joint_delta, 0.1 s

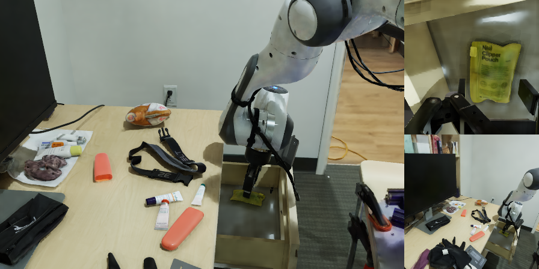R joints -44 75 -3 -89 40 168 -75, 395 -468 -171, 13 -2 -99, 13 99 -1, 66. Camera 315 563 631, 18 -84 -51, -98 -21 0

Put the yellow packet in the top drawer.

R499352522322519533476499
